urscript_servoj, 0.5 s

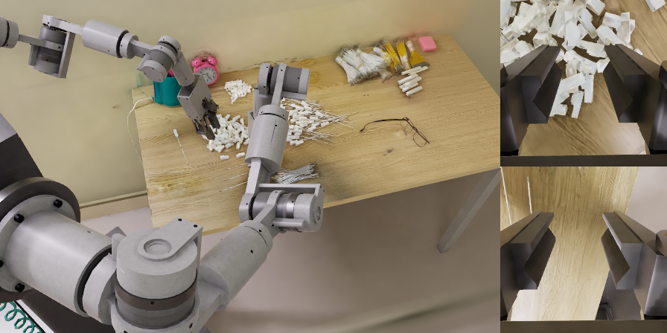R joints 156 -92 -109 -43 24 102 53, 509 -118 127, 1 0 -100, -31 -95 0, 33. L joints 39 87 -33 -61 -39 72 -2, 544 135 54, 21 -15 -97, -88 -46 -12, 29. Camera -33 -652 1188, 40 43 -81, 73 -68 0
servoj([2.7176, -1.6134, -1.8954, -0.7522, 0.4129, 1.7821, 0.9216]) # right
rq_move(141) # right
servoj([0.6762, 1.5135, -0.5787, -1.0683, -0.6787, 1.2583, -0.0263]) # left
rq_move(154) # left

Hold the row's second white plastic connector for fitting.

servoj([2.7112, -1.6167, -1.8987, -0.7530, 0.4130, 1.7820, 0.9195]) # right
rq_move(138) # right
servoj([0.6208, 1.5335, -0.3166, -1.0396, -0.5808, 1.1114, -0.5352]) # left
rq_move(152) # left
